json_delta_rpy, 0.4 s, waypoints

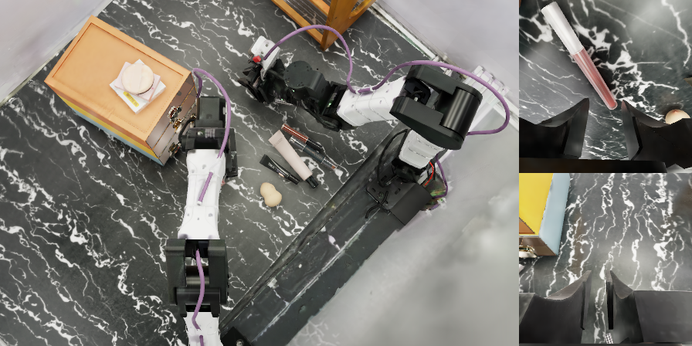R 393 -188 87, 93 22 -30, 23 -97 -1, 20. L 295 1 30, 11 -9 -99, -64 -77 0, 42. Camera 46 119 1264, 14 -15 -98, -71 -70 0

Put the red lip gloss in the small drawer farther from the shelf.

{"right": {"position": {"x": 0.0, "y": 0.0, "z": -0.1}, "rotation": {"roll": 0.0, "pitch": -0.1, "yaw": -0.1}, "grip": 0.21}, "left": {"position": {"x": 2.2, "y": -1.8, "z": -15.3}, "rotation": {"roll": -0.2, "pitch": -0.3, "yaw": 0.1}}}
